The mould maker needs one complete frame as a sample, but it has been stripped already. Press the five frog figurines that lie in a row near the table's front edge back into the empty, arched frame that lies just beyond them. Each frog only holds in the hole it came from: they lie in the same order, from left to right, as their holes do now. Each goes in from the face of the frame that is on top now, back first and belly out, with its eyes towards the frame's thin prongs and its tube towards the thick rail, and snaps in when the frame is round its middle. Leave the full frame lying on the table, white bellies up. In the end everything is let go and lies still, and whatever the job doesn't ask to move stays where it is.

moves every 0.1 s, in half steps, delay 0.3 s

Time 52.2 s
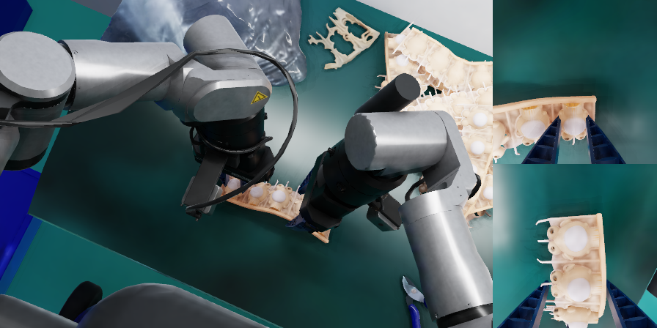C581 R518760272464591480468468411056e555674226 L496764282502591459409518538023e446661288

R498502504
R498502504
R498502504
R498502504
R498502504
R498502504
R498502504
R498502504
R498502504
R498502504
R498502504
R498502504
R498502504 L500500500500500500514
R498502504 L500500500500500500508
R498502504 L500500500500500500505
R498502504
R498502504
R498502504
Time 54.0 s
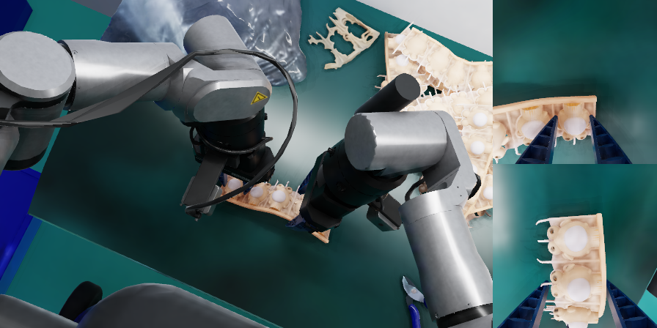C581 R518760272464591480468468411056e556674226 L496764282502591459410519538031e446660289

R498502504 L498482508
R498502504 L499464517
R497500502512500497490 L502438528
R496498498523500495490 L501422531
R497498488533498492490 L503422529
R498500482541500490490 L504430524
R494506480530500495490 L503460512
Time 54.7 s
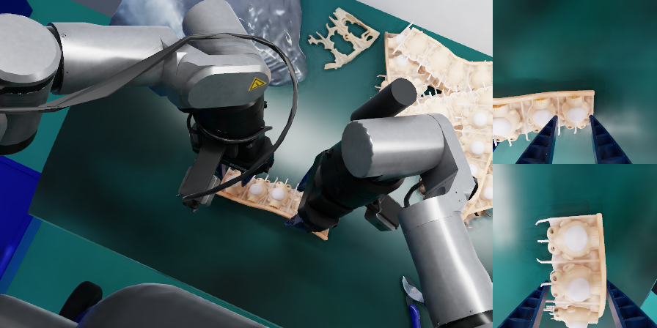C581 R517759273465593486467474409056e557675222 L496755285501591459410518539031e443656292

R495512482516498499490 L502486506
R500508493508500497490
R499502496
hold
hold
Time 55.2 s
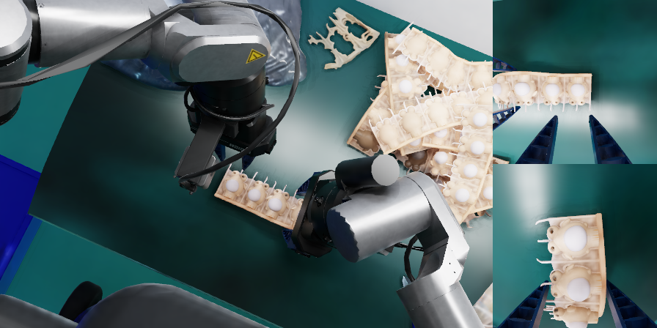C581 R517760271471595510466499406056e564679206 L496745288502591459410519539031e440649296

R500500500500500500521
R500500500500500500521
R500500500500500500517
R500500500
hold
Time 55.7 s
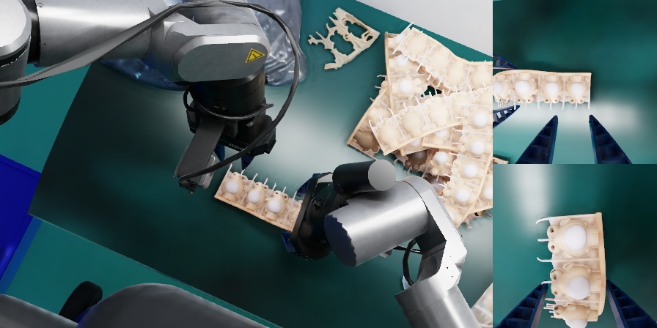C581 R517761271471595510466500406066e564679205 L496745288502591459410519538031e440649296

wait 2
R508482497
R512462497
R519438497
R521422496
R522422500
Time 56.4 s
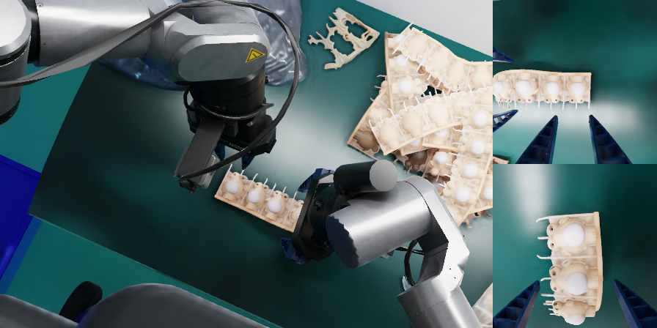C581 R517759270471595510466500406075e564679204 L496745288502591459410519538031e440649296

R517428501
R509458503
R504486507
hold
hold
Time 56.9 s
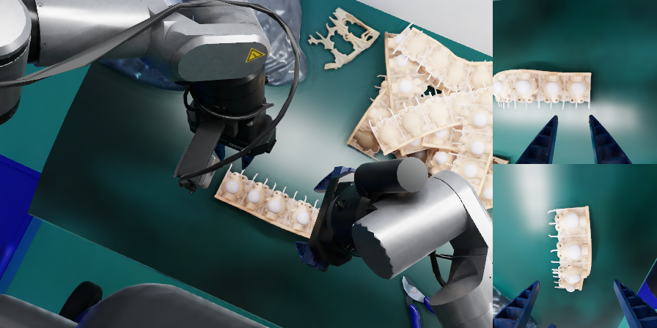C581 R521742268471595509466499406075e571675203 L496745288502591459410519538031e440649296

hold
hold
hold
hold
hold
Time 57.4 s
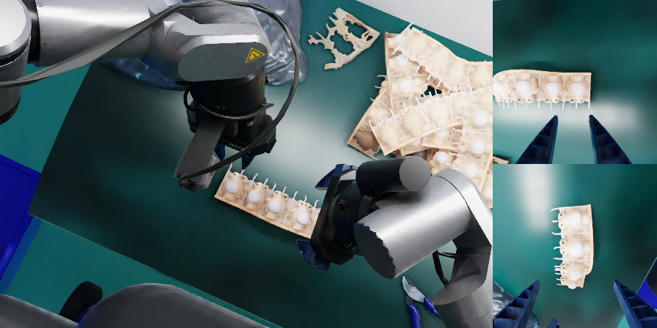C581 R522740269471595510466500406075e572674203 L496745288502591459410519538031e440649296

hold
hold
hold
hold
hold
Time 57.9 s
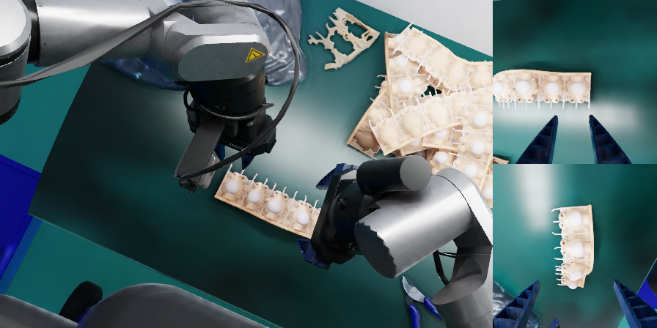C581 R522740269471595510466500406075e572674203 L496745288502591459410519538031e440649296

done
